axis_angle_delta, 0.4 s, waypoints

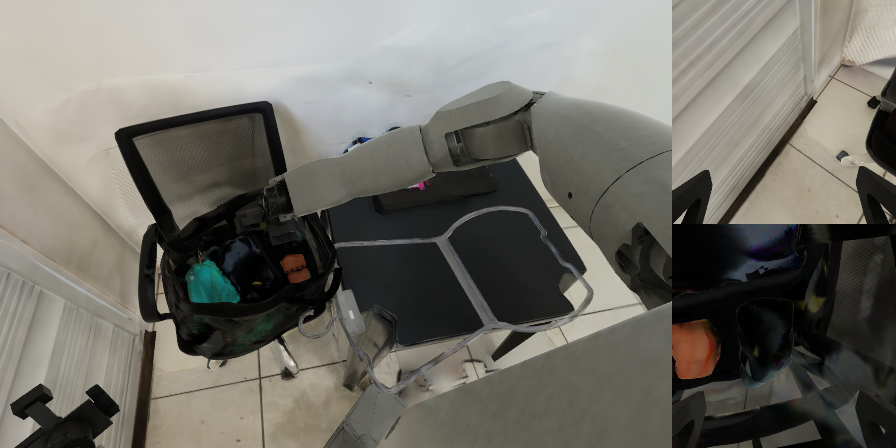R 624 -283 73, 36 -9 -93, 81 -46 36, 89. L 589 282 112, 77 6 -64, -4 -99 -14, 89. Base. Head -49 57. Camera 186 -6 838, 34 -42 -84, -76 -65 1

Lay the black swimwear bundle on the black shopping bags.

right position: 1.4 -1.3 -10.6; rotation: -0.65 0.66 -0.37 6.9
base: 0.0 0.0 0.0
